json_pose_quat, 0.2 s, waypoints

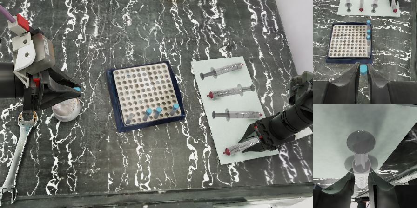R 230 -326 19, -10 17 -98, -94 -35 4, 21. L 256 100 230, 27 -92 -28, -96 -28 -1, 14. Camera 23 15 703, 41 -13 -90, 1 -99 14
{"right": {"position": [0.230, -0.326, 0.019], "rotation": [0.041, -0.816, 0.569, 0.091], "gripper": 0.021}, "left": {"position": [0.256, 0.100, 0.230], "rotation": [0.358, 0.638, -0.483, 0.481], "gripper": 0.014}}

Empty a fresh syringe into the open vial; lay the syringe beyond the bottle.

{"right": {"position": [0.240, -0.329, 0.073], "rotation": [0.033, -0.859, 0.510, 0.028], "gripper": 0.000}, "left": {"gripper": 0.000}}
